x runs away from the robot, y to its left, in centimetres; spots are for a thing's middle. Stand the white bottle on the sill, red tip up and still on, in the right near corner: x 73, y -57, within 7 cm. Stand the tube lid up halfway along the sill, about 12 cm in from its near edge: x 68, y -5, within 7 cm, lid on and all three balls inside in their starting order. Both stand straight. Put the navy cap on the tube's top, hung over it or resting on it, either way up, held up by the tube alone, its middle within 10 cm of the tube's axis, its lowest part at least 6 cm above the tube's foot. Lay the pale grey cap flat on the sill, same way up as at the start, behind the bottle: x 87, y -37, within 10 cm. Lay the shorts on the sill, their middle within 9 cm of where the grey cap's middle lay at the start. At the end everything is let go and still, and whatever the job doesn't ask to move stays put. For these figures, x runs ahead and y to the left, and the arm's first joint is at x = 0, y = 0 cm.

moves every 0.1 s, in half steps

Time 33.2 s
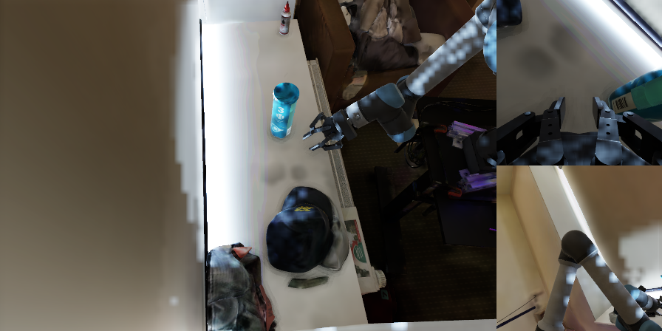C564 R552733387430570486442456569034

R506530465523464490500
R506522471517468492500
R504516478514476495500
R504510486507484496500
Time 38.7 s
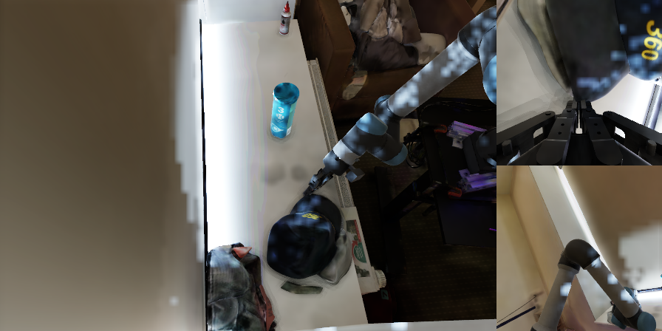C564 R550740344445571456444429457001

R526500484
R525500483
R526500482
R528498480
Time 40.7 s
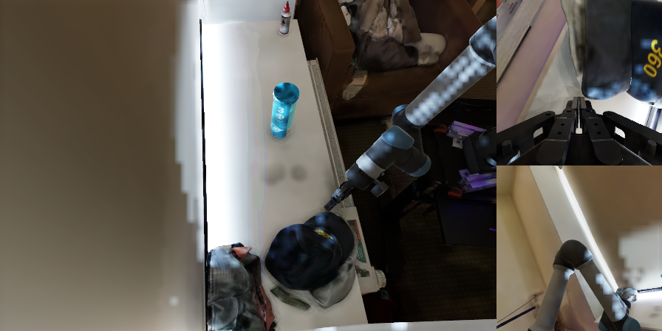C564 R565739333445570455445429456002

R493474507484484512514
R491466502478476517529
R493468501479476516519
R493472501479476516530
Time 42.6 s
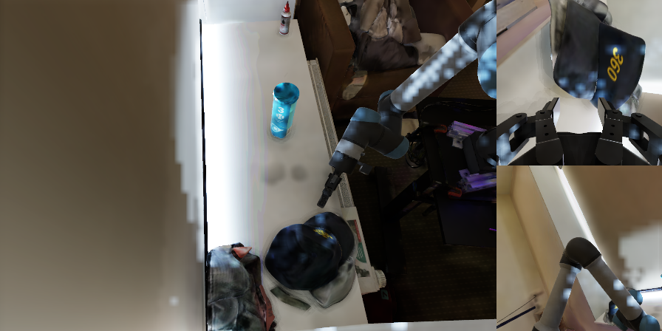C564 R557731332458551425472414458046

R482508489500492500500
R488514484
R490516482
R490516480
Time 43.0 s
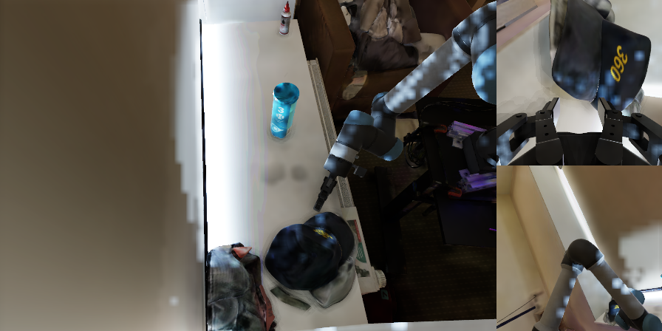C564 R555734330460550424473414457046

R488516478
R491512481
R490508480
R487504477
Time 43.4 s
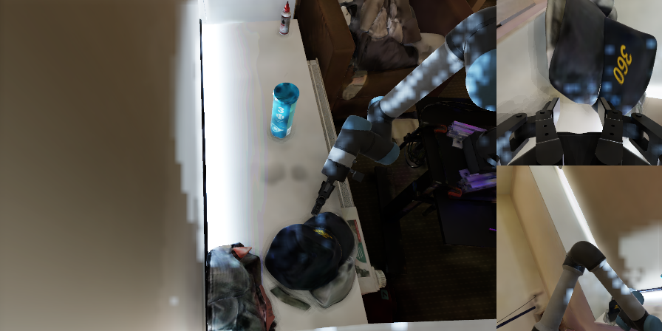C564 R553736326460550424473414457046

R483506469
R485504471
R485506468
R485504468
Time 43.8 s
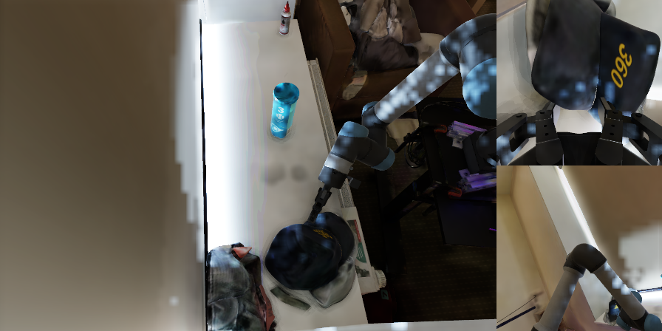C564 R550736321460550424473414457046

R490494480488504495494
R498480491476506492494
R503472500467510487489
R503470500467508487494
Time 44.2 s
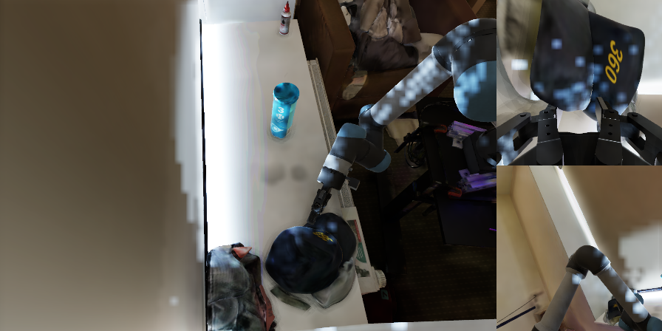C564 R550733319459541419466410471038

R501470501465510485489
R501470501465510488494
R503470503465510488489
R503470503467510487494
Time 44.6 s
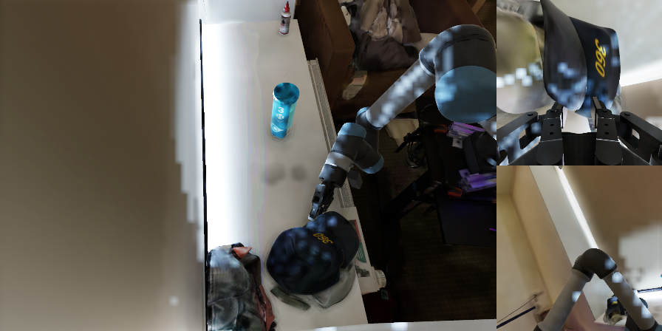C564 R550727320456526414458409494027

R503470503467508487488
R501472501467510487494
R501484501478506493476
R500494500490502495482
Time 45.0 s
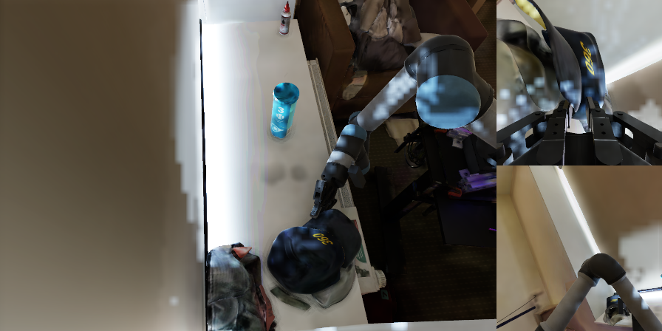C564 R551723320454514413452413511013

R500500500500500500482
R499498501500500500491
R499498501500500500492
R500500500500500500492
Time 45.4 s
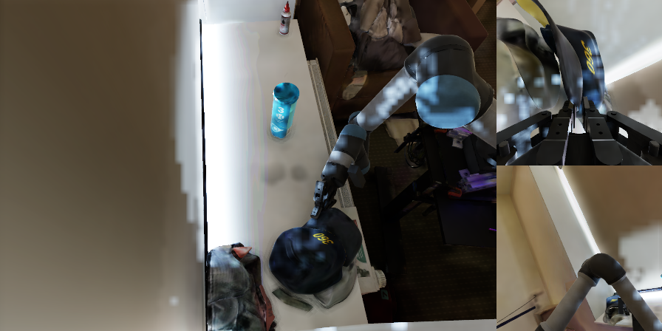C564 R550723320454514412452413511008

hold
hold
hold
hold
R500488500
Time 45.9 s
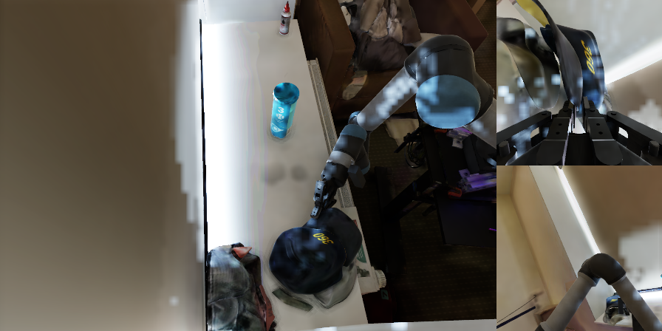C564 R550723320454514413452413511008

R500476500
R500466500
R500464500
R500464500
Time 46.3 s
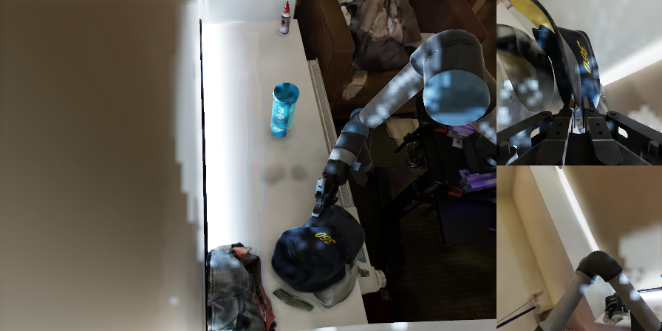C564 R551718320454514413452413512007

R500462500
R500470500
R499468501
R499468501
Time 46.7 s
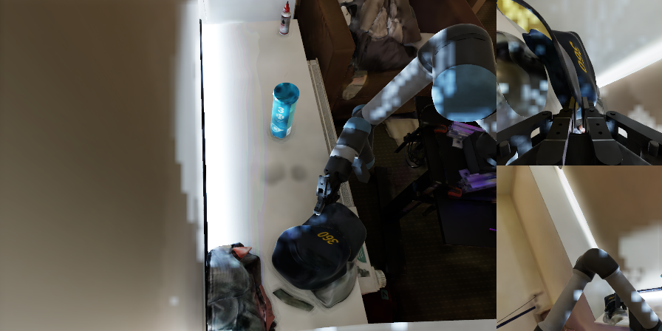C564 R551713320454514413451413512007

R499460501
R500462500
R500460500
R500462500
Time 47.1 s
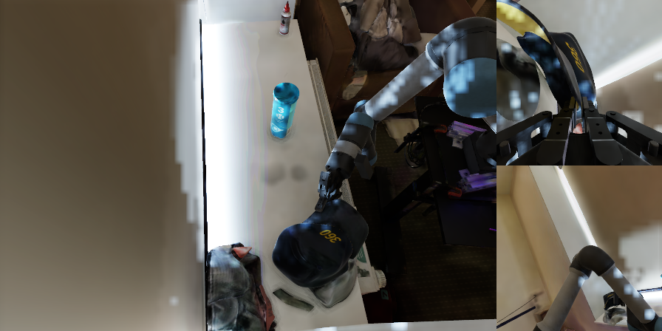C564 R551707320454514413451413512006

R500468500
R500468500
R500466500
R500472500
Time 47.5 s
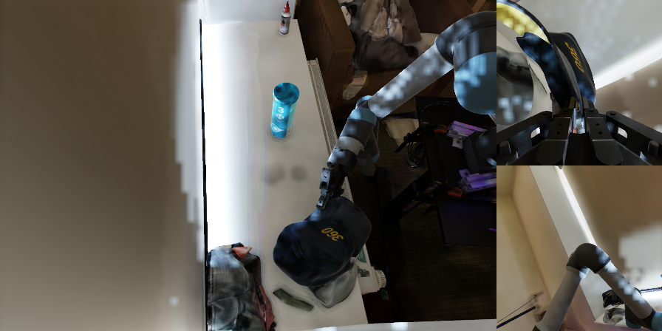C564 R551702320454514413451413512006

R500484500
R500494500
R500494500
R500496500
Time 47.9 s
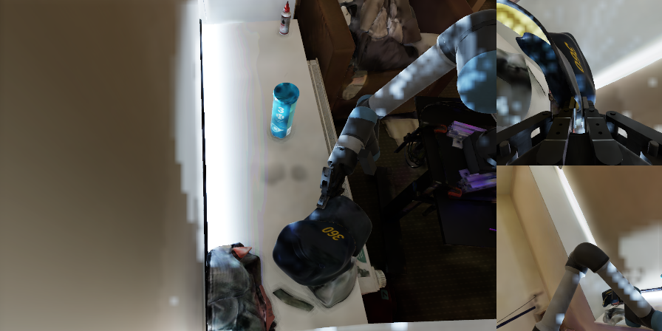C564 R551701320454514413452413512006

hold
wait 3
R494496508500502500494
R481484530504512499494
R464468562510526499494
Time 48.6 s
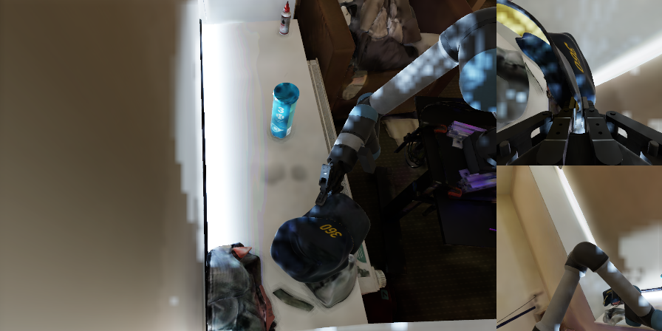C564 R549699323450516415452413512006

R451450598516542499494
R445438630517552498494
R452426659517562498494
R465416682517568498494
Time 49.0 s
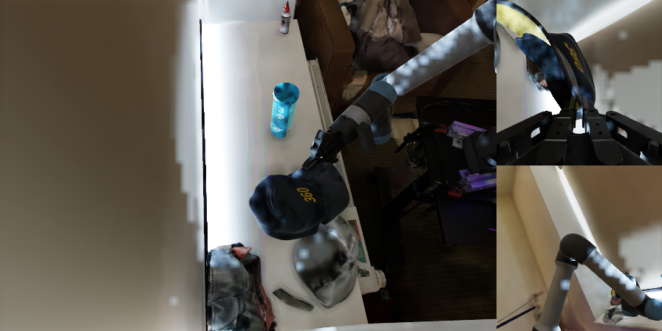C564 R540687347425524438456412518006

R484410697518574500494
R503408704518574500494
R525412701517574498494
R544418689513568499494
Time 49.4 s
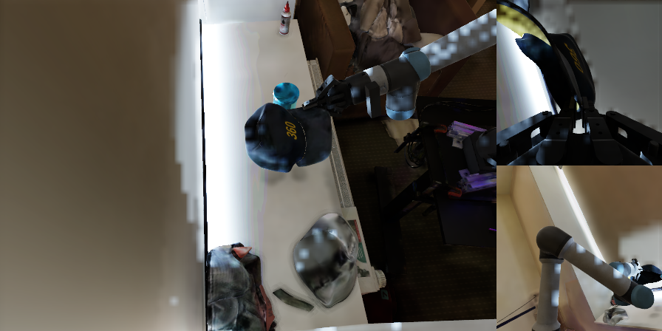C564 R541671383406529481467410526006

R558426669511562501494
R561438639510552502494
R554454605508542500494
R536472564504526499494
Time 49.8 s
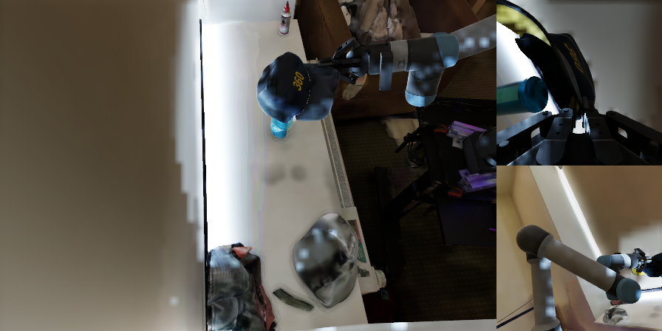C564 R551660407405529513476408530006

R517490528501512499494
R504498507
hold
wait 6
R499514501
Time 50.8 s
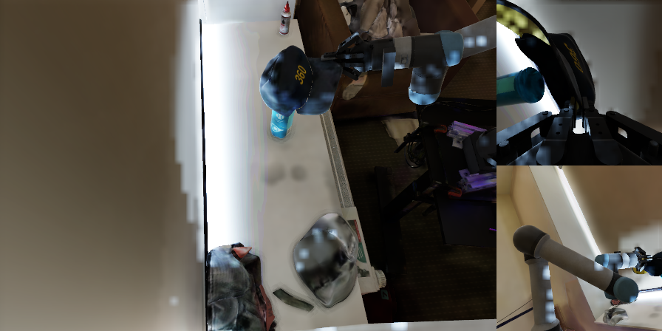C564 R552659409406529516477408530006

R497526500
R497536500500498500494
R499536499
R499536499
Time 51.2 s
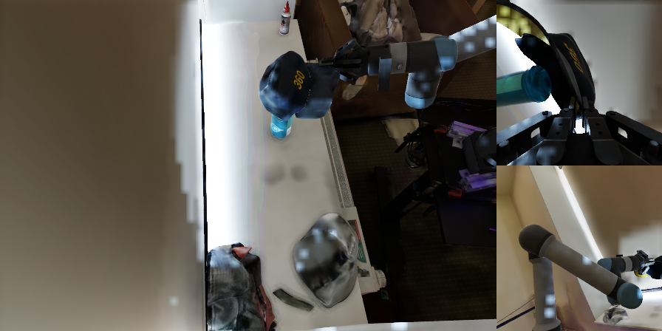C564 R552665409406529516477408530006

R497534497
R497534497501498501494
R497524497
R499526499
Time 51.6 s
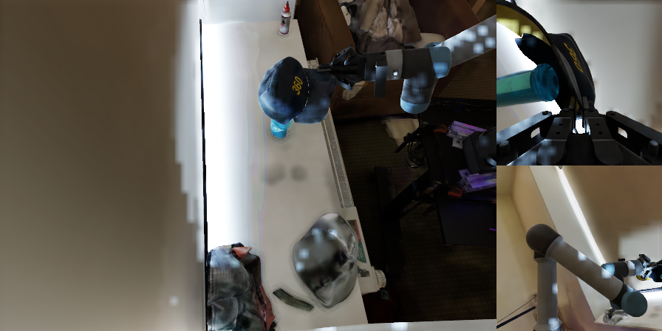C564 R552670409405528515477407530006

R499528499
R497536497
R497534497
R499534496
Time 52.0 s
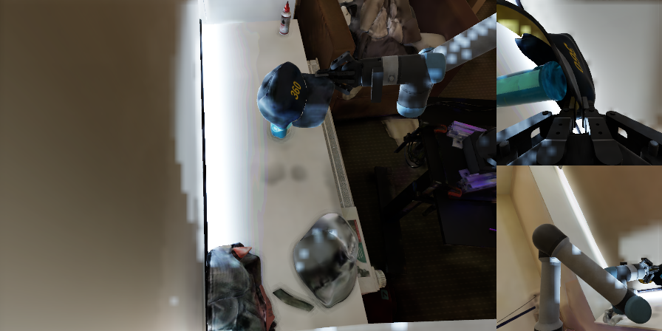C564 R551675409405528515477407529006

R499534496
R499536496
R497526497
R500526497
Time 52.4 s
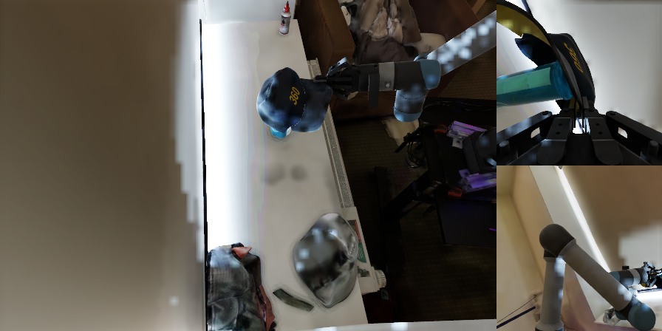C564 R551681409405528515477407529006

R500526497
R500526497
R500520497
R500518497
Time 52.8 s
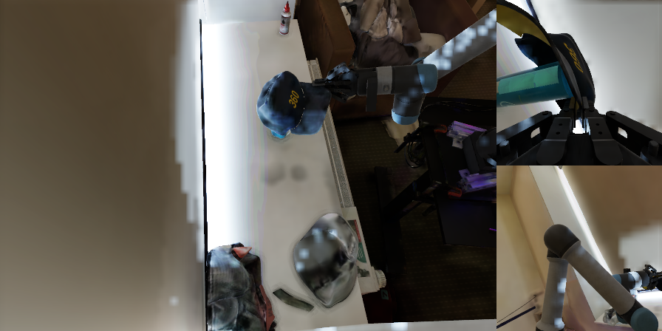C564 R551684409405528515477407530006

R500518497
R499518499
R499512499500498500540
R499506499500498500540
